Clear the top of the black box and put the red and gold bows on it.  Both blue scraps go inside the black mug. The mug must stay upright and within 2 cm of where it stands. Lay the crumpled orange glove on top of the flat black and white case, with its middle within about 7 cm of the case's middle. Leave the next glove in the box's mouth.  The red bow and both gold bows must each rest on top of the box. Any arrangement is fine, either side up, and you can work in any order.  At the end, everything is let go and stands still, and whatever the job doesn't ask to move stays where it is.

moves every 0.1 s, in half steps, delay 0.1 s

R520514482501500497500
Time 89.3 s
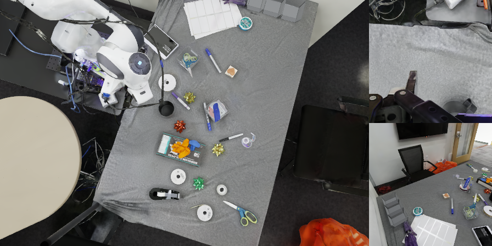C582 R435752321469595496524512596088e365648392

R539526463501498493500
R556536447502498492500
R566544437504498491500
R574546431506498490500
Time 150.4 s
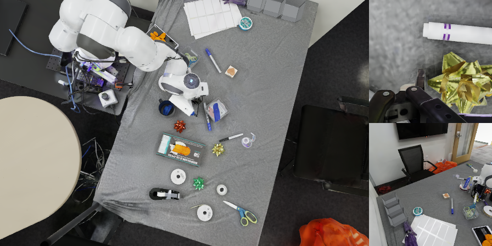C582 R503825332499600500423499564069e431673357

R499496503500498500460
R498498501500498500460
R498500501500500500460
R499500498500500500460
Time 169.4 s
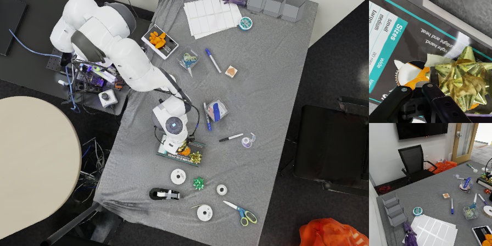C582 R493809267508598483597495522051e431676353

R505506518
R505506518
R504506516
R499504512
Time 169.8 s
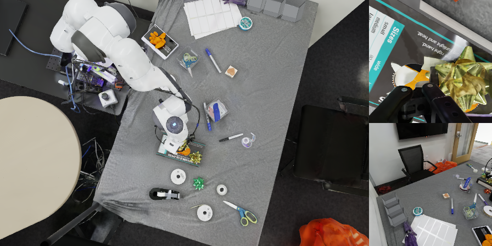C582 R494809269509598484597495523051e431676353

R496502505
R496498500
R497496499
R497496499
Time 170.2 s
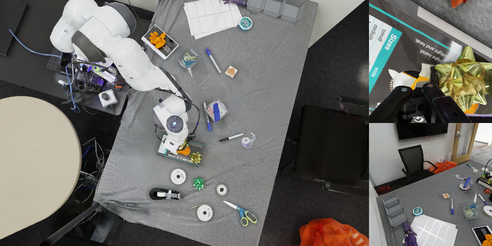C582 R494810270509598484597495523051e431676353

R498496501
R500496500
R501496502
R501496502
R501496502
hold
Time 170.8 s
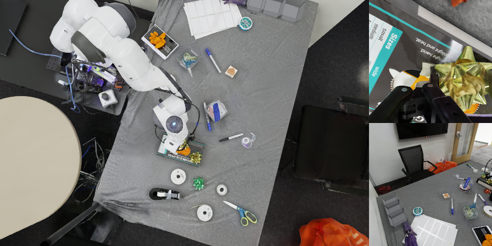C582 R494810270509598484597495523051e431676353

hold
hold
hold
hold
R496500502500500500538
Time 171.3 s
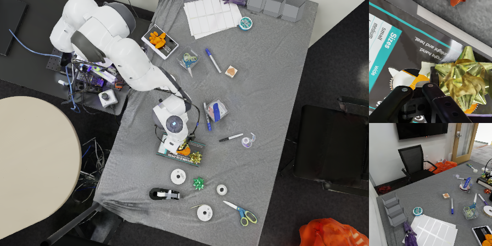C582 R494809270509598484597495523051e431676353

R498498501500500500538
R497498499500500500538
R499498498500500500529
R499500498500500500519
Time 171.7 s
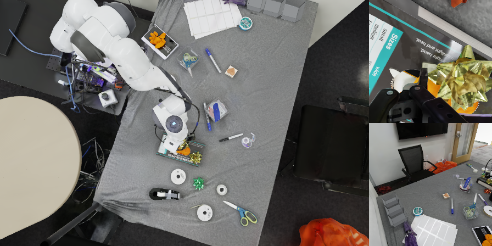C582 R494809270509598484597495523074e431675353

R499500498500500500509
hold
hold
R499470503
R500440504504500503500
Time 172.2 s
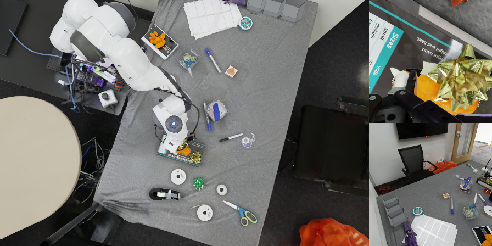C582 R494809270509598484597494523089e430675353

R492420532510500506500
R480410561516500509500
R474426582516500512500
R470450589514500513500
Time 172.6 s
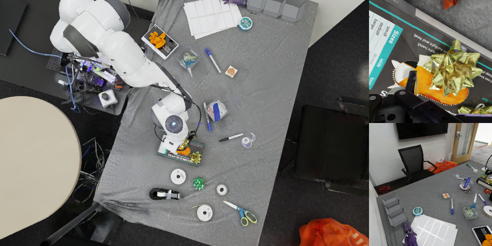C582 R494799273509599489597494523089e427670356

R467472583512500514500
R471488565509502513500
R472496549507504512500
R475498538506506511500
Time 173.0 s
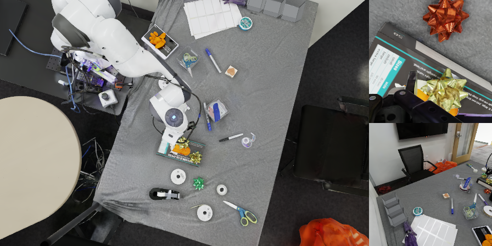C582 R492794285506600496597495525089e422664361

R479498532503506510500
R483498527503506510500
R485496524502506508500
R486496521502506508500
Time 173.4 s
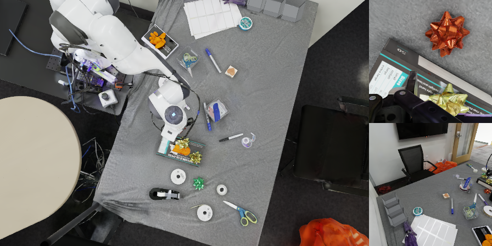C582 R490795290504600499597496525089e421663362

R486496521502506508500
R486496521502506508500
R489496517500506509500
R490496512499506507500
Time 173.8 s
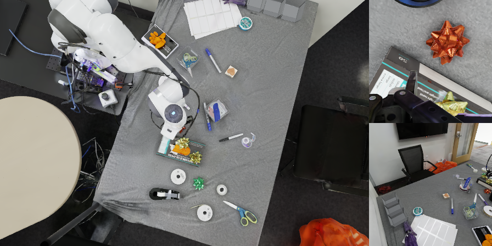C582 R489795292503600501597497525089e420662363

R492496506499506507500
R492496502499506507500
R493496499499506507500
R493496499499506507500
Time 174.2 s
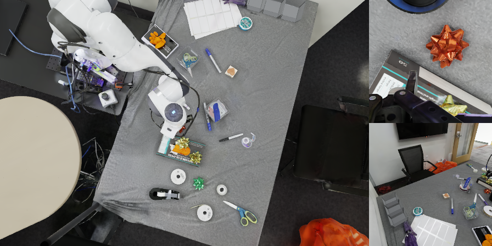C582 R489794293503600501597497525089e420662363

R495496498498504505500
hold
hold
hold
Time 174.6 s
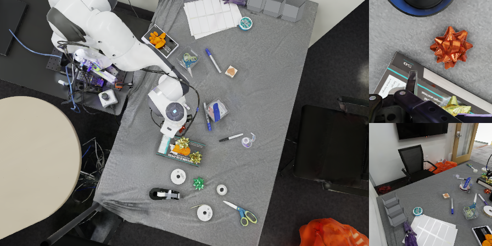C582 R488794294501600501597499523089e420661364

R503502496
R503502496
R504502498
R504502498
R504502498
R504502498
R502504499
R502504499
R502504499
R502534499500506500500
R503564501500510500500
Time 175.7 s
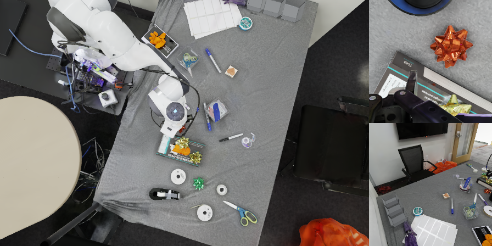C582 R488794294500600500597500522089e420662364

R504572500500512500500
R510588497499516498500
R516594496497518495500
R520594496499520494500
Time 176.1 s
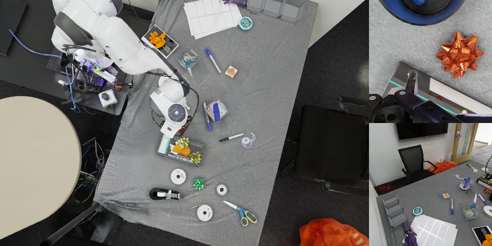C582 R486803294497600501598503518089e424665362

R519588497498516492500
R518576495498512492500
R517562493498510492500
R516548491500508491500
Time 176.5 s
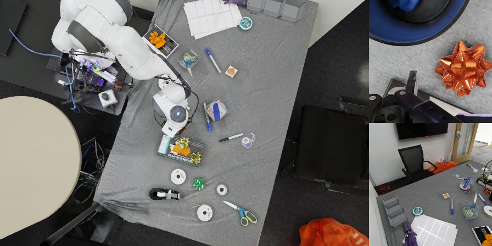C582 R487815295497600500599503513089e430671359

R515536490500508491500
R513528491500506491500
R513524491500506491500
R512524493500504491500
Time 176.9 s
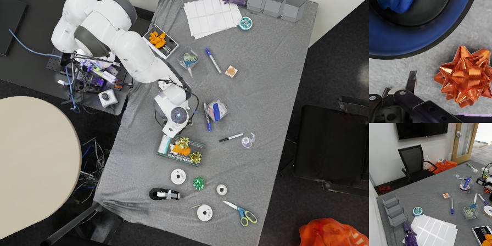C582 R487821294497600501599503511089e433674357

R512524493500504491500
R512524493498504492500
R512522493498504492500
R511516494500504491500
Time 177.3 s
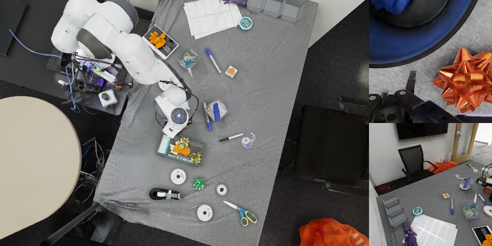C582 R487823294497600501599503511089e434676356

R512512496500504491500
R511506494500504491500
R511504494500502491500
R511502494500502491500
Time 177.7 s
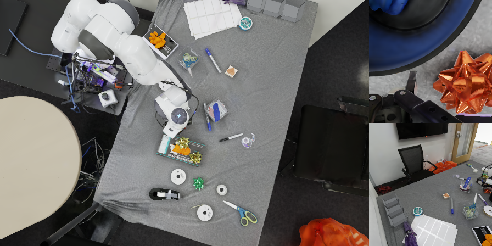C582 R487825294497600501599503511089e435677356

R511504494500502491500
R506504494499502494500
R503504496
hold
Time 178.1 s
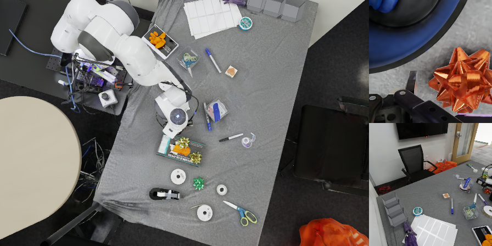C582 R489825294500600500600500509089e434677355

hold
hold
hold
hold
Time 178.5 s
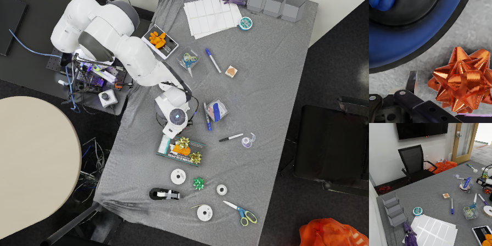C582 R489825294500600500600500509089e435678355

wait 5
R498498501500500500460
R498496501500500500460
R498498501500500500460
R498496501500500500460
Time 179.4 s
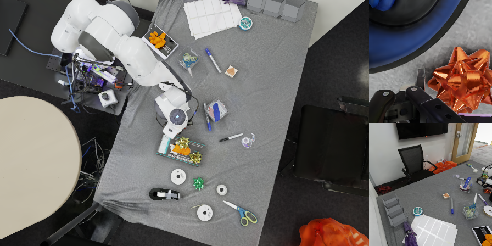C582 R489825294500600500600500509069e435678355

R498498501500500500460
R498498501500500500460
R498498501500500500460
R498498501500500500460
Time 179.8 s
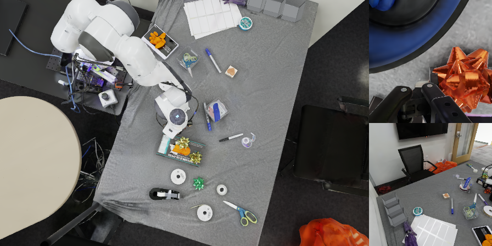C582 R489825294500600500600500509052e435678355

R498498501500500500460
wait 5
R498458501
R500420500
R498384501500494500490
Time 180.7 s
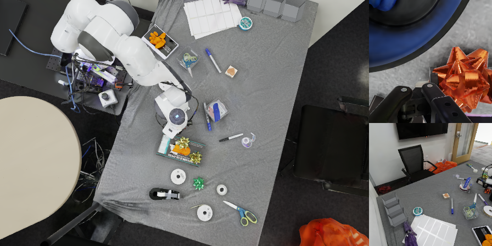C582 R489824293501600500600499509052e433676356

R494360506502490504490
R483364502503476505490
R472376495501462506490
R457406475501454506490
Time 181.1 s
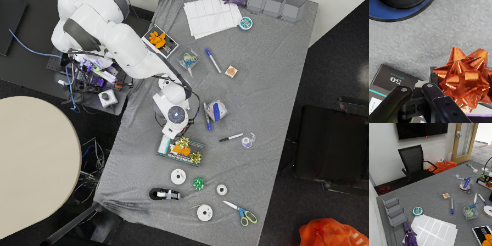C582 R491806292503600500599497515051e427668360

R443430458501448506490
R433458438502448508490
R427476428500446509490
R429494422500446509490
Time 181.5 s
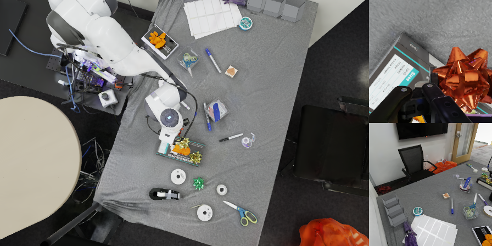C582 R484794286504600500592497539051e419662361

R437504420499446507490
R445522423501446506490
R453534425501448506490
R471536441502460508490
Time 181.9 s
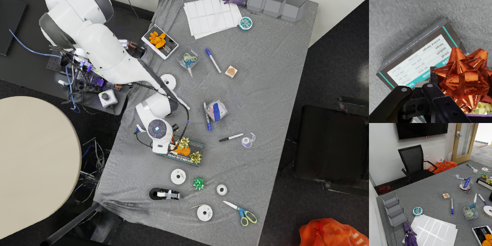C582 R474794276503600500579497562051e416662357

R488550456501470506490
R502558470499476507490
R508560477498480505490
R509556475498482505490
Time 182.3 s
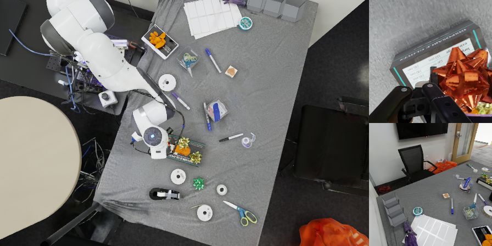C582 R469799272502600501569498573051e416665353

R509544475497488504490
R508536473497492504490
R508530473
R509530475
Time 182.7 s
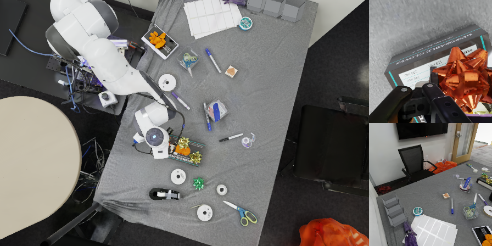C582 R469805272501600501565498576051e418667350

R510532476
R510534476
R510534476
R510528476
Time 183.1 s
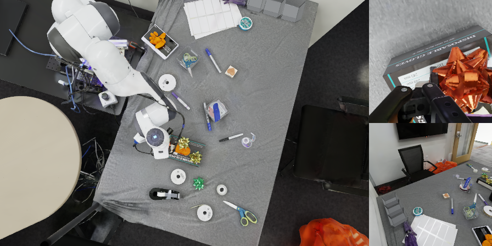C582 R469807272501600501564499577051e419669349

R510522476
R511516478
R511514478
R507512480
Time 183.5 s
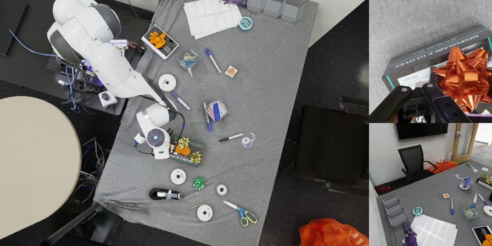C582 R470809271501600501564499577051e420670348

R504510486
R501506493
hold
hold
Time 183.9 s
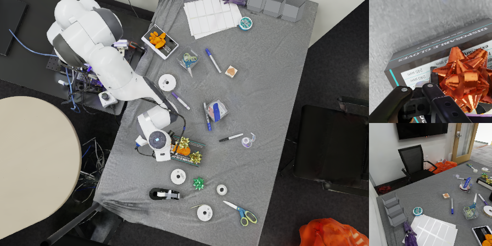C582 R471811269500600500563500578051e421672346

R499496503
R499496503
R497496504
R497496504
R497496504
R497496504
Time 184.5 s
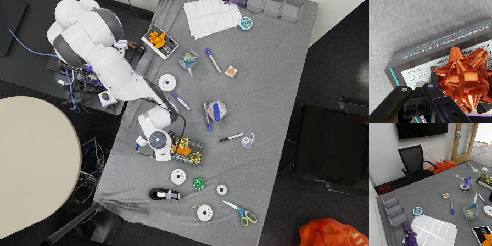C582 R471811269500600500563500578051e421672346

R497496504
R497496504
R497496504500500500538
R497496504502500499538
